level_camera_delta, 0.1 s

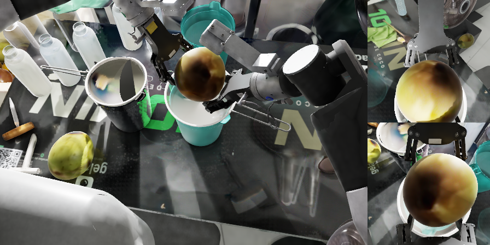R 43 604 356, -49 79 36, 59 0 80, 70. L -39 602 419, 50 79 -36, -59 0 -81, 70. Camera 864, -5 90 42, 100 6 0

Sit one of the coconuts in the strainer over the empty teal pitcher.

R491493501503497502499 L509493488498503497499
